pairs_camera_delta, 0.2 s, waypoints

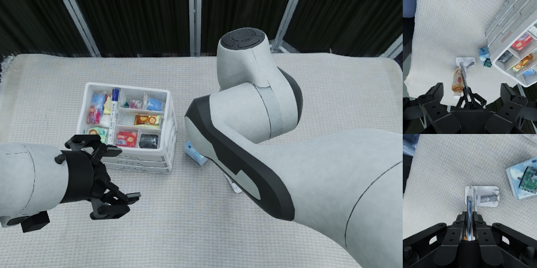R 101 37 721, 12 57 82, -45 -70 55, 9. L -138 73 536, 45 10 89, -45 -83 32, 85. Camera 884, 1 -36 -93

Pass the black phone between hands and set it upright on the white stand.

R: position x=+0 y=+5 z=+14 rotation rx=-0.3 ry=+0.3 rz=+1.0 grip=-9 | L: position x=+0 y=+0 z=+0 grip=+1
